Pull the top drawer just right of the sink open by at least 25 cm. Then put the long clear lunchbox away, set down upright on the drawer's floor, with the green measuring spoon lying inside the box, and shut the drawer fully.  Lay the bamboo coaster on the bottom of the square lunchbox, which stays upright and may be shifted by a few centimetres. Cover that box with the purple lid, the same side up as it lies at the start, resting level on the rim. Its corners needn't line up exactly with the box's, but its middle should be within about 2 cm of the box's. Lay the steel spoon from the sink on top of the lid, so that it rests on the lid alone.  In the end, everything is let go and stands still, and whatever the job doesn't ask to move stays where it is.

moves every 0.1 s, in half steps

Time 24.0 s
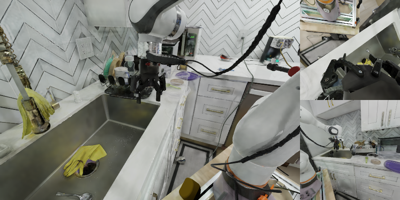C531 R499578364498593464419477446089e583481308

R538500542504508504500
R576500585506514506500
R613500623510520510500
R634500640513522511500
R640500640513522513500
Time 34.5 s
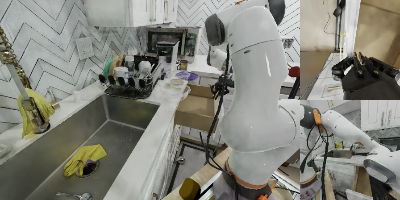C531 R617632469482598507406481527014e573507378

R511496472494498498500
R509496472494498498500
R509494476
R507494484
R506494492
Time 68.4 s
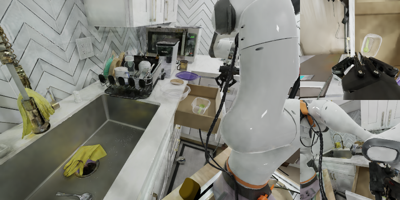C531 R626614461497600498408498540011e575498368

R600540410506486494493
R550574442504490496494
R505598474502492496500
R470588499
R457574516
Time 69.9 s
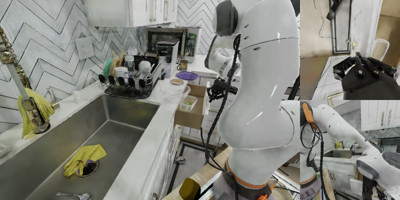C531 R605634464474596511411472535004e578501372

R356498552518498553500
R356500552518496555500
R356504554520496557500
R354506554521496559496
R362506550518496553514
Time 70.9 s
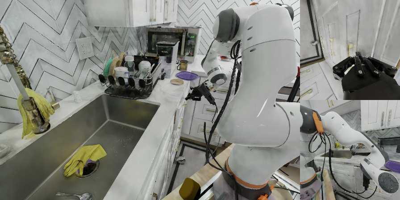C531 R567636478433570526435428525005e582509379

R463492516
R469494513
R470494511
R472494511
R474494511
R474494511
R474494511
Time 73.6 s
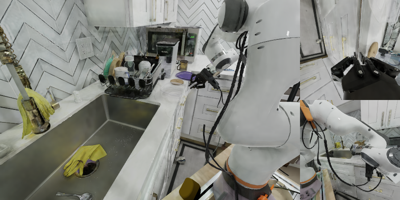C531 R571611481441577524429436530017e580499369

R479362483476518451485
R454410512478520453487
R440448543478520453500
R443478563480518457500
R449494576484516459500
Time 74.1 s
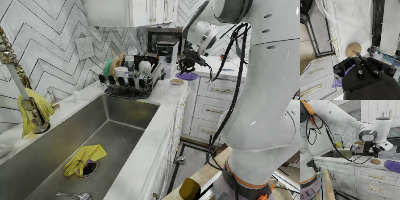C531 R553591487463591517419459542003e571494361

R477506567487514467500
R502510552489512474490
R529512533491510480498
R547510518493508484498
R550506506495506486500
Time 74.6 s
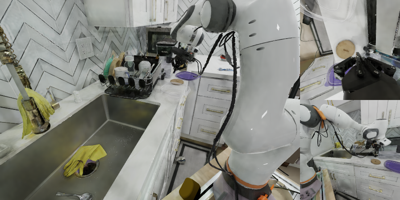C531 R545591495471594515418467547000e566499368

R548506500495504488500
R546504496495504488500
R536504496498504490500
R522504497498502494500
R508504498
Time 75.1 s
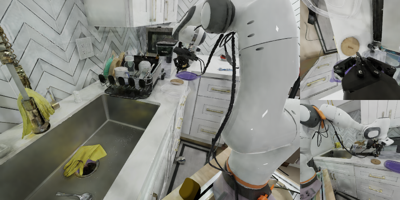C531 R551592495476596514418472549000e566500369

hold
hold
hold
hold
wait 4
R467516513500506500500
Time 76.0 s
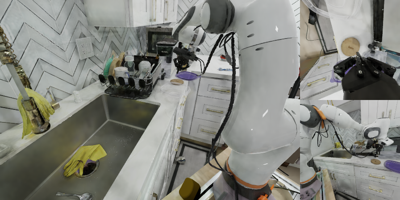C531 R551592495476596514418472549000e565500369

R435534529500512500500
R416550540502514500500
R410560546504514500500
R438562539504512500500
R469558527504508500500
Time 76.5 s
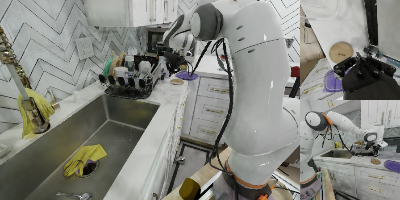C531 R538601498478597514421474555000e560505374

R493546520504504502500
R503536514504504504500
R501522512504502504500
R496514510504502506500
R494508508504502506500
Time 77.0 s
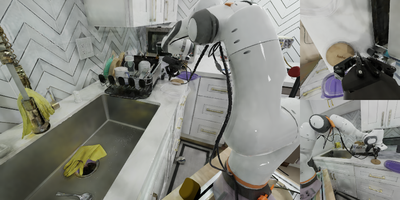C531 R538607500480597514421476556000e559508376

R492504508504502506500
R492500508504502506500
R492498508504502506500
R502498500504502506500
R512500493504502506500
R523500481502500506500
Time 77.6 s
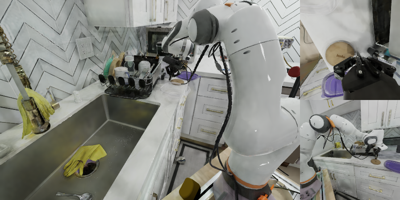C531 R539607500480597515421475556000e559508376

R535500468502500506500
R536498460502498506500
R536496454502498506500
R526496457502496506500
R518496461502496506500
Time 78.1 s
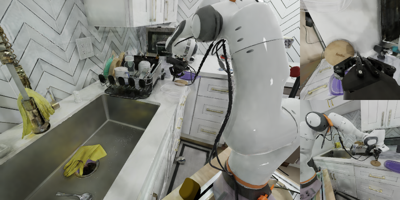C531 R546608497481597515422475558000e561506375

R509496468504496506500
R501496474504496506500
R499496478504496506500
R497496480502496506500
R495496480502496506500
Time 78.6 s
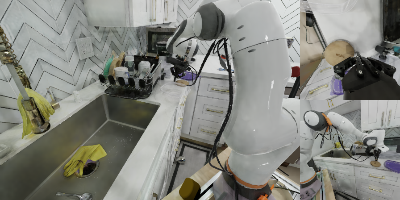C531 R547608496481597515422475558000e562505373

R495496480502496506500
R497496482502496506500
R497496486
R500498490
R500498496
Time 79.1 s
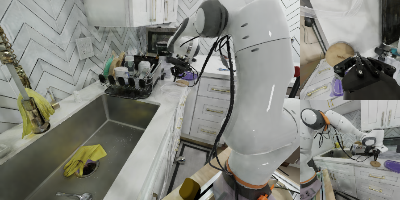C531 R547607494478596516422472556000e563502371

hold
R500502504
R500502506
R500502506
R500502506
R500502506
R500502506
R500502506
R500502506
R506474500502500504500
R514444495506500508500
R551436470521498531514
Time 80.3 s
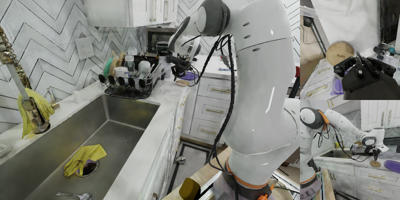C531 R547604494474595518423468555002e565501370

R584434442532496551508
R583456432528496543505
R598464412530496547504
R557474425523496533507
R560472415530494545505
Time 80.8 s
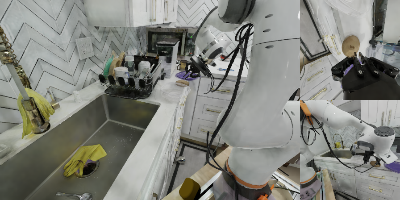C531 R565598487448578536437437545015e577493362

R564478413536492556508
R578482409547492570509
R573514425551492576519
R556542444553492578512
R529568469551492574520
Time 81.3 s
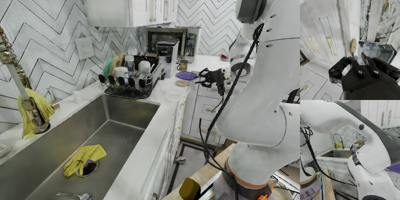C531 R578598474421534550472406520036e589495362

R509584488547492570511
R477566515532494549510
R452540538519494527500
R432508551511494514500
R422482553506492506500
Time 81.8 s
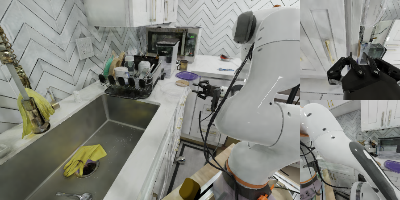C531 R574610475416504553497400502046e599510377

R436476543504494502500
R451486532
R473496517
R486498509
R496500502
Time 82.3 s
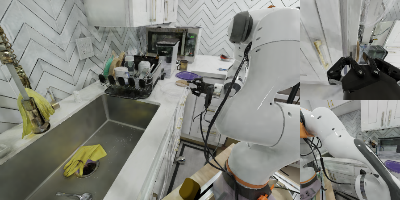C531 R567608480415503552497400500046e596511378

hold
R496500502496498500460
R494500502496498500460
R494500502496498500460
R494500502496498500467
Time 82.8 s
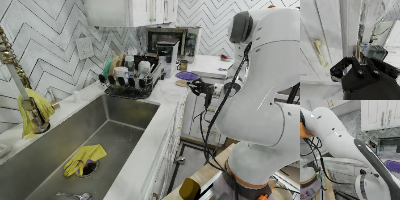C531 R567608480415503552497400500020e596511378

R494500502496498500475
R494500502496498502485
R500472500496498502490
R506444496496498500490
R510434494498498500491
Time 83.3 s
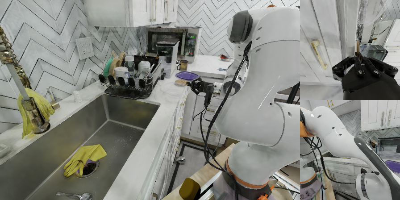C531 R567605481415503552498400501010e595510377

R510432490
R505452484
R499474478
R495490474
R495498474
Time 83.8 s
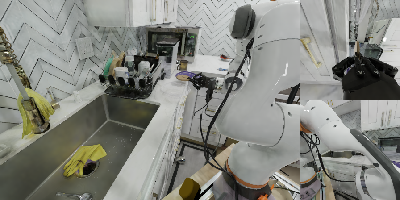C531 R568598483415502552498400501010e594507375

R497498478
R499494484
R500492492
R500494498
hold
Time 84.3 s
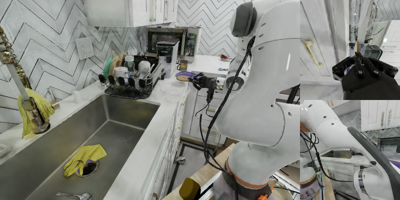C531 R567598480414504551497400502010e594505373

hold
hold
hold
R483468477491500488491
R468432453485500475491
R451406428478502463491
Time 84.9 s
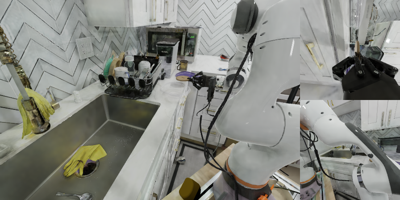C531 R565595477414511550491401506010e591500367

R438386411476502457491
R429400387474504453491
R424424371474504451491
R422454361472504449491
R418472355472504447491
